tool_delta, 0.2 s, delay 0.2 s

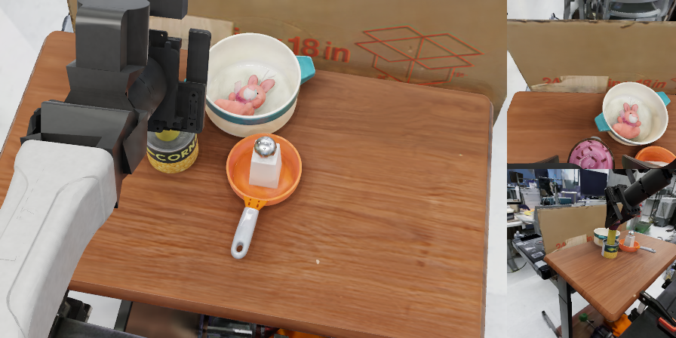R -103 667 434, 12 62 78, 99 0 -15, 74. Camera 798, 0 89 46, 100 0 0

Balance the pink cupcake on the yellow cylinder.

R502500498501499500497
